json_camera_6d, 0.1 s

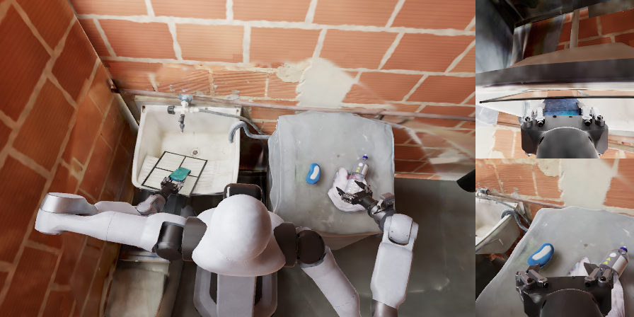R 469 112 1146, -27 -44 86, 95 -27 16, 90. L -291 83 1333, 31 -53 79, -94 -27 19, 56. Camera 1220, 1 -46 -89
{"right": {"position": [0.469, 0.112, 1.146], "rotation": [-0.165, -0.858, -0.487, 0.948, -0.275, 0.163], "gripper": 0.090}, "left": {"position": [-0.291, 0.083, 1.333], "rotation": [-0.110, 0.802, 0.587, -0.943, -0.270, 0.193], "gripper": 0.056}}

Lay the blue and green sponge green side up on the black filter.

{"right": {"position": [0.469, 0.112, 1.146], "rotation": [-0.165, -0.858, -0.487, 0.948, -0.275, 0.163], "gripper": 0.090}, "left": {"position": [-0.291, 0.085, 1.334], "rotation": [-0.112, 0.807, 0.579, -0.944, -0.268, 0.191], "gripper": 0.054}}
